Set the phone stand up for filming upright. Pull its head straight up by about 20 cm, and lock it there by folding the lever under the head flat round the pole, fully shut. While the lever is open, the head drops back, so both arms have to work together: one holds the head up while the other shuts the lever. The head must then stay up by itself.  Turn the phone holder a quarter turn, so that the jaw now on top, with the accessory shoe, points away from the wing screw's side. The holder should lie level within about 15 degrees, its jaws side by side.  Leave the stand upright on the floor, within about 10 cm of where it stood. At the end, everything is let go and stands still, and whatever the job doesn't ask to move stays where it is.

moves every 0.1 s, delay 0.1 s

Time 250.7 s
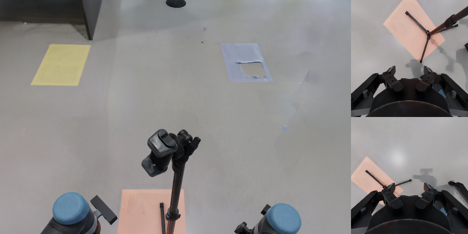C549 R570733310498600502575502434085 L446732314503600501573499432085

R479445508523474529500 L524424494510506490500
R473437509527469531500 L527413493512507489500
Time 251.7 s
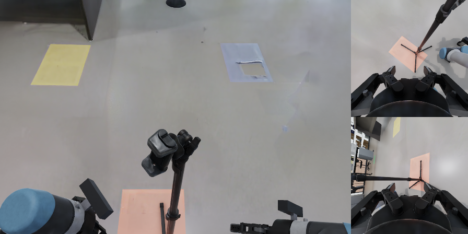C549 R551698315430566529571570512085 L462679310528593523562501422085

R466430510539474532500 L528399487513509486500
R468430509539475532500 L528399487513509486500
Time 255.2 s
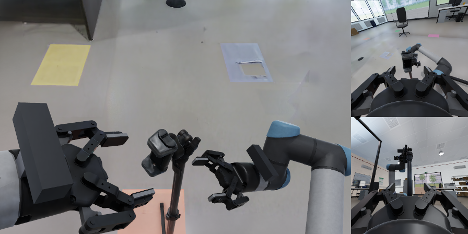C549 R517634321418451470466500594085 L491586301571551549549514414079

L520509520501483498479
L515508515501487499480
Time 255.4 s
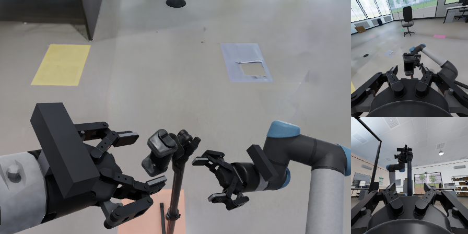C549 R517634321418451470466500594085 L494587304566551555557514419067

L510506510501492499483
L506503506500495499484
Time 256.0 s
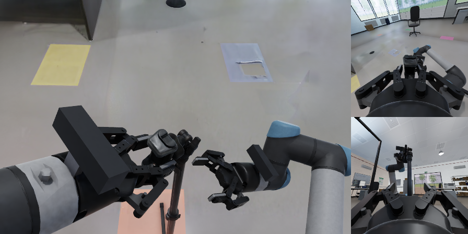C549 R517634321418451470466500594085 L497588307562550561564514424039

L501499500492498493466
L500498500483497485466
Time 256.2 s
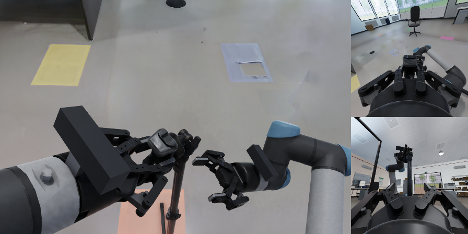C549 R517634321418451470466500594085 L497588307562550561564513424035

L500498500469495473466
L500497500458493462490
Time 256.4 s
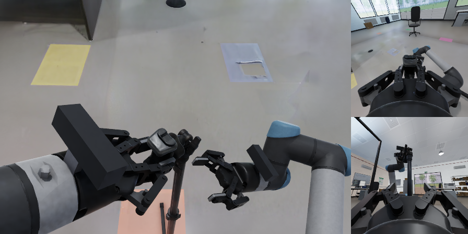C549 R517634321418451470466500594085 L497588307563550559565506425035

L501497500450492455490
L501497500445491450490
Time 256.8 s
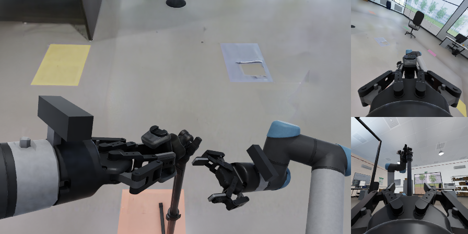C549 R517634321418451470466500594085 L498588307579545542561448441035

L499497501441491446490
L498498500441491446490
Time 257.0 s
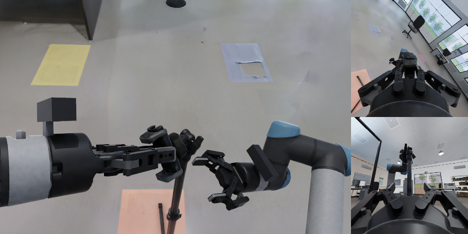C549 R517634321418451470466500594085 L498588307584538537553428455035

L497499499449493454490
L497500498457494462490
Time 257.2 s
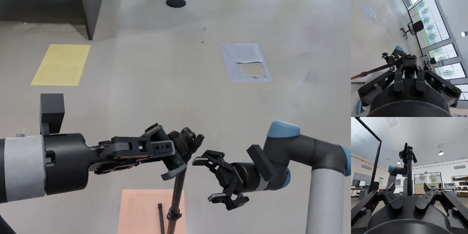C549 R517634321418451470466500594085 L498587308590527533536409477035

L497500497471497474490
L497500498482498484490
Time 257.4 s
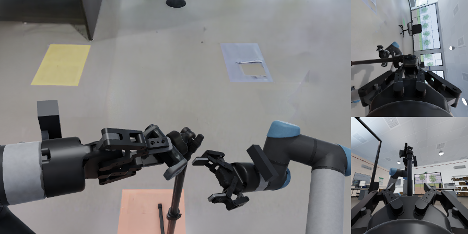C549 R517634321418451470466500594085 L498587308593518531520402496035

L498500498491499491540
L498499498496500496540
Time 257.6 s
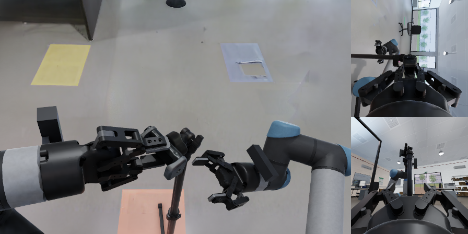C549 R517634321418451470466500594085 L498587308594513531512401506035

L499499498499500498540
L499499498500500499540
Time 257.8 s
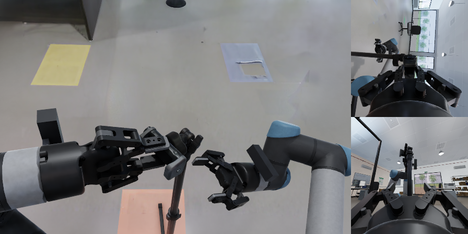C549 R517634321418451470466500594085 L498588308594512531510401508038

L499499499500500500540
L499499499500500500528
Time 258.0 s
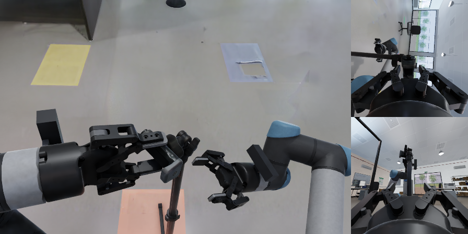C549 R517634321418451470466500594085 L498587307594511531509401508064

L499500500500500500513
L500500500500500500510
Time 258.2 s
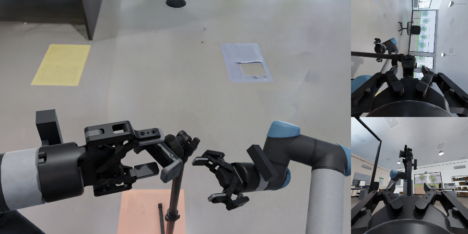C549 R517634321418451470466500594085 L497587307594511531509401508078

hold
hold
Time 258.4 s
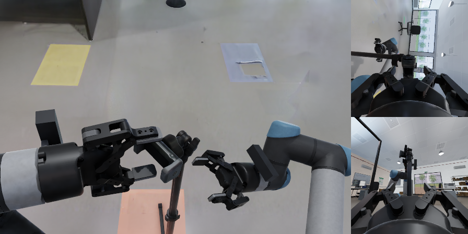C549 R517634321418451470466500594085 L497587307594511531509401509085

hold
L501501498509497499500
L501502495519495499500
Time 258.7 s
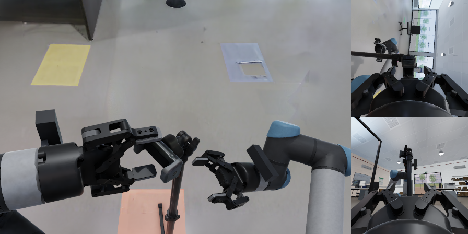C549 R517634321418451470466500594085 L497587307594511531509401508085

L501504491536491497500
L501505487551487495500
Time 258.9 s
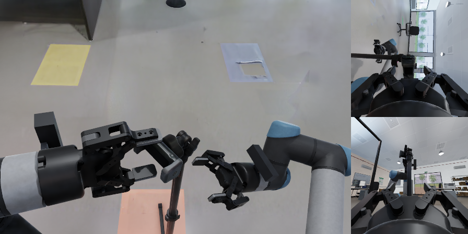C549 R517634321418451470466500594085 L498588306594507534508400499085

L502506485562483494500
L502507485568480493500
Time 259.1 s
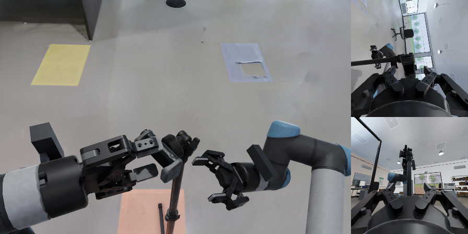C549 R517634321418451470466500594085 L498588305592500538507402483085

L503510488569476495500
L504513491568472497500
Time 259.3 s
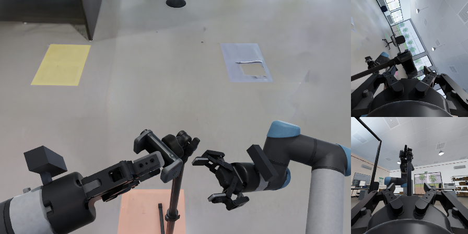C549 R517634321418451470466500594085 L498588303589485543507411456085

L505516497562467501500
L507518501557463504500
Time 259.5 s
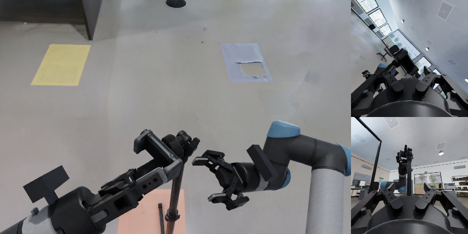C549 R517634321418451470466500594085 L499589302584470546511427432085

L509520507550458509500
L510521512544455512500
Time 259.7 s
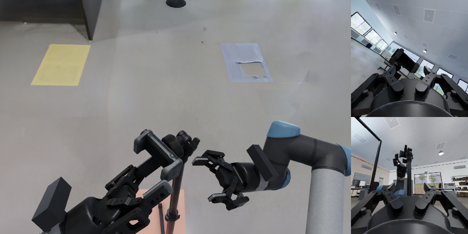C549 R517634321418451470466500594085 L500591302577458549523447419085

L512520519536451516491
L514520524530447519491
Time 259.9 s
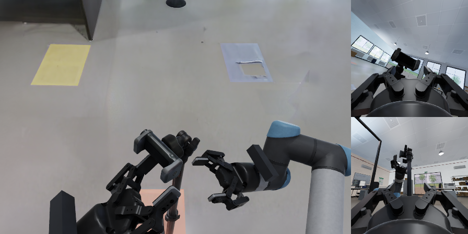C549 R517634321418451470466500594085 L501593303569451553539464415085

L515518529522444522483
L515516532515442523483
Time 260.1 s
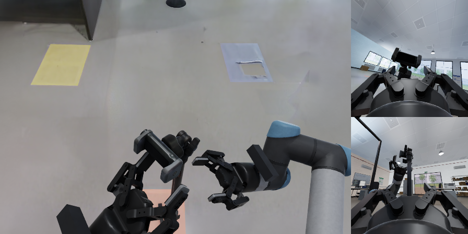C549 R517634321418451470466500594085 L502595306560447560559478422081

L513511530508447520482
L512508528503453517483
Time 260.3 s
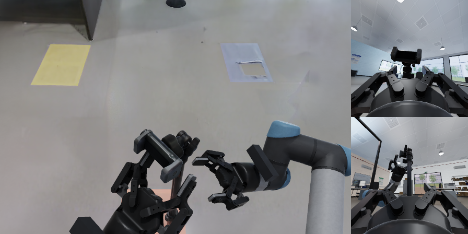C549 R517634321418451470466500594085 L503596310549446568577490437072

L510505521500464512486
L509504515498474508488
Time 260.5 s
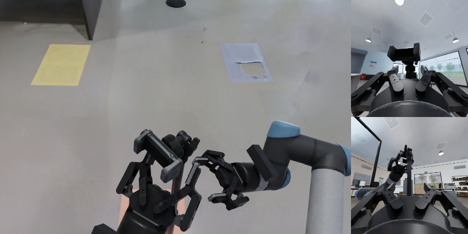C549 R517634321418451470466500594085 L505597314535448578591498458060

L506502508498484505484
L504501504499491503485
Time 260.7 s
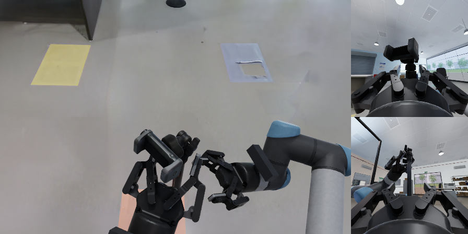C549 R517634321418451470466500594085 L506597316529450581594501467055

L503501502499495502460
L502501501500498501460
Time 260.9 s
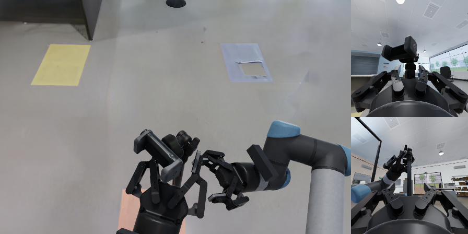C549 R517634321418451470466500594085 L506597316527450582595502470050

L502500500500499500460
L502500500500500500460
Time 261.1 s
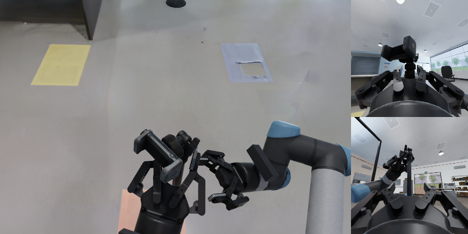C549 R517634321418451470466500594085 L506597316526450583596502471037

R495493497500504500500 L501491500500500500469
R490485495500508500500 L501482500500500500469
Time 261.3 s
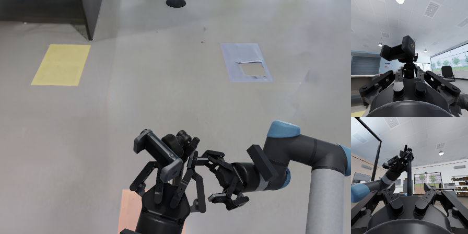C549 R517634321418451470466500594085 L506597316526450583596502471031

R479469489500518500500 L500462500500500500469
R471454485500526500500 L501445500
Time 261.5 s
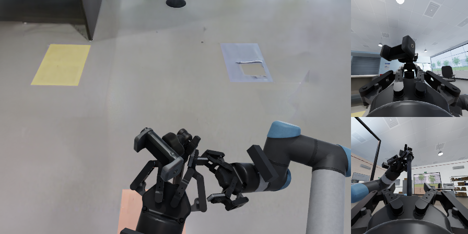C549 R515632320417451473469499595085 L507595316526450583596502472031

R465442483500535499500 L501428499
R462434482499540499500 L501418499
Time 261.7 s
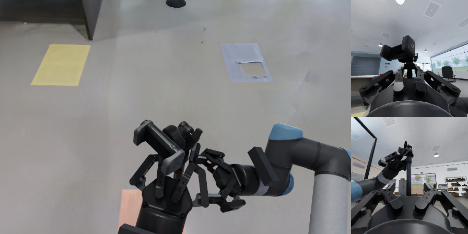C549 R513627319415451480478499597085 L507590316526450583596502472031

R465435485499542499500 L501411499
R469438488499543499500 L500408499
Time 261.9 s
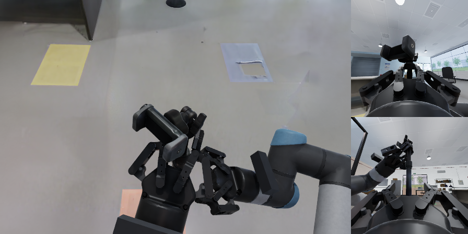C549 R508619317413451494494499600085 L507580316526450583596502472031

R476447493499539499500 L500410500
R481455497499536499500 L500414500
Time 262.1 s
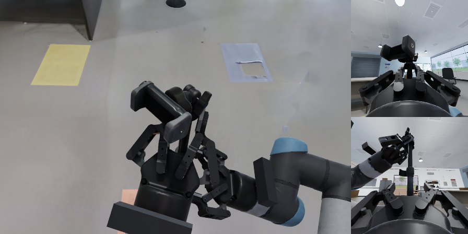C549 R504611315414450510512500599085 L507569316526450583596502472031

R487467500499528498482 L500430500
R492477501499521498482 L499445500
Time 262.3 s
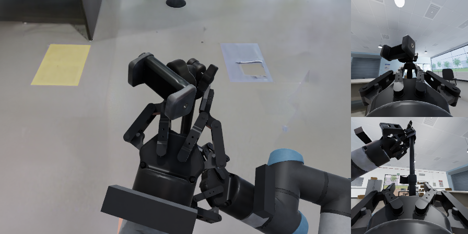C549 R502605314417450524527500596085 L507558316526450583596502472031

R495487502499514499482 L499464500
R497494501499508499490 L499479500
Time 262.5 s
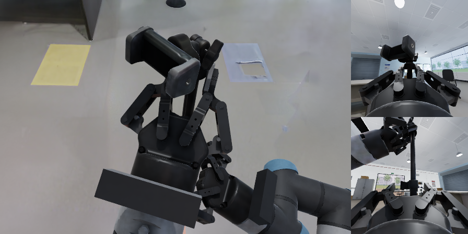C549 R501601314419451532537500593081 L507551316526450583596502472031

R498498501499504500489 L500489500
L500495500
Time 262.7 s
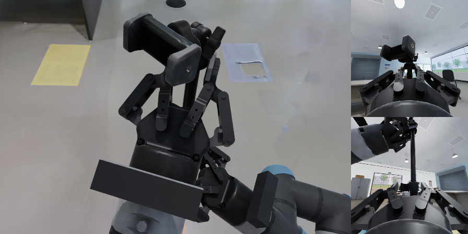C549 R500600315420451536541500591067 L507548316525450583596502472031

L500497500
hold
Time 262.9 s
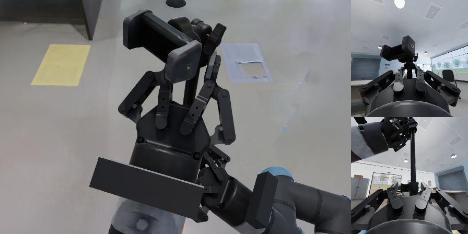C549 R500600315421451536542500591067 L507547316526450583596502472031

hold
hold
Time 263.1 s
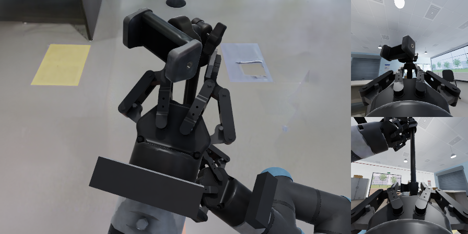C549 R500600315421451537542501591066 L507547316526451583596502472031

hold
hold
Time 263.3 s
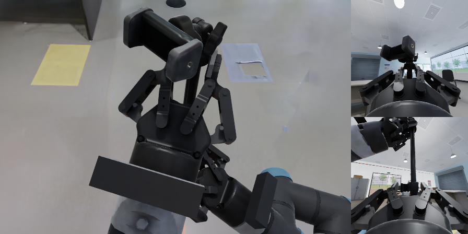C549 R500600315421451537542501591066 L508547316526450583596502471031

hold
R501501500500500500486
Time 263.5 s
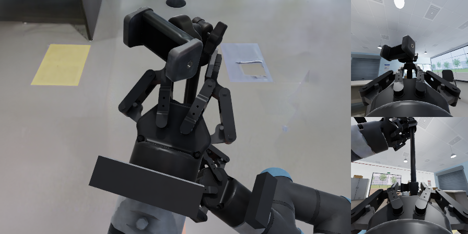C549 R500600315421451537542501591066 L508547316526450583596502471031

R502502500500501500486
R504502500500492500471
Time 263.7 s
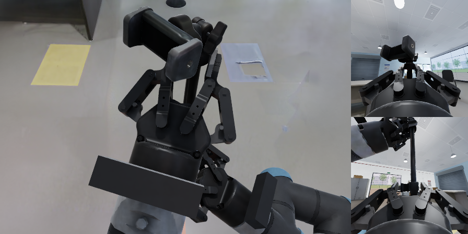C549 R500600315421451537542501591066 L507547316526450583596502471031

R505501500500484500471 L499500500
R507501500501476499460 L500499500
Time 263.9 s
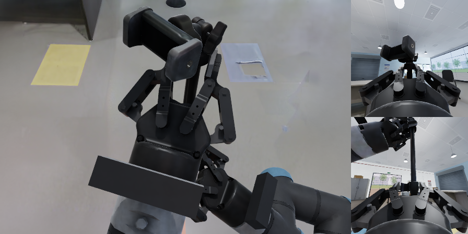C549 R500601314420451535540501592056 L507547316526450583596502471031

R508501502501470499460
R508502503501468499460
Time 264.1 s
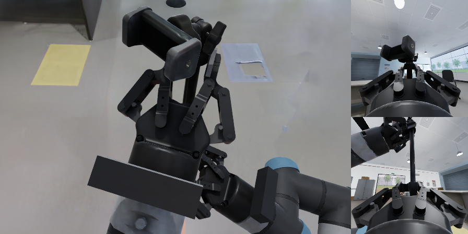C549 R501600314418451528531501595042 L507547316526450583596502471032

R507502503502466499462 L501499500
R506501503501466499464 L501499500
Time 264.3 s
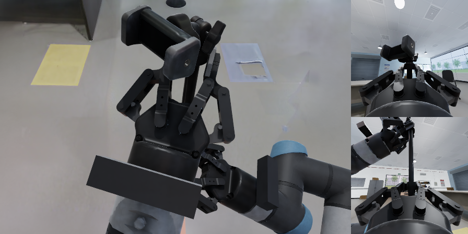C549 R502600315415451516518501598035 L507547316526450583596502471032

R506501503501465499466 L501498500
R505500501501465499469
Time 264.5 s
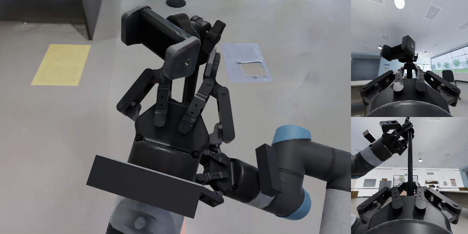C549 R503600315413451504504500600030 L507547316526450583596502471032

R504500501501464499470
R503500501501473499472
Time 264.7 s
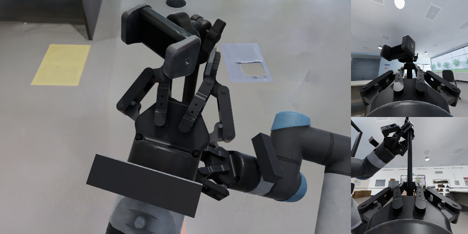C549 R503600315413451491490500599028 L507546316526450583596502472032

R502500501501481500472
R502501500500489500473
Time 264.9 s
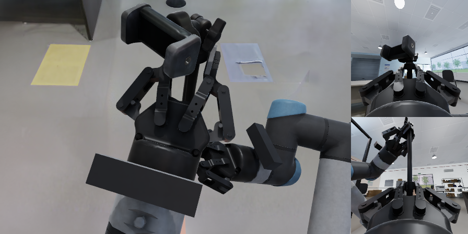C549 R504600315415451480477500597027 L507546316526450583596502472032

R501500500500494500490
hold
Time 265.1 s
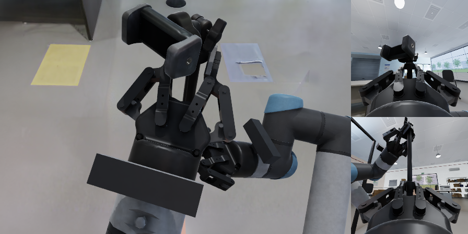C549 R504600316416452475472500596027 L507546316526450583596502472032

hold
hold
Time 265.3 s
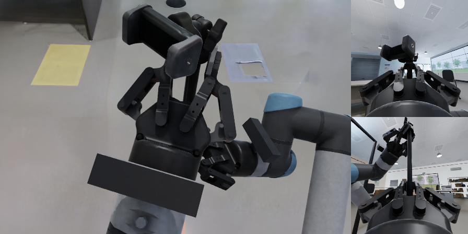C549 R504600315416452474470500596027 L507546316526450583596502472032

hold
hold
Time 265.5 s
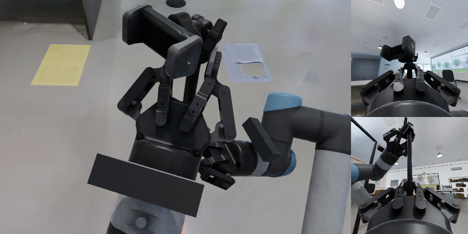C549 R504600315417452473470500595027 L507546316526450583596502472032

hold
hold
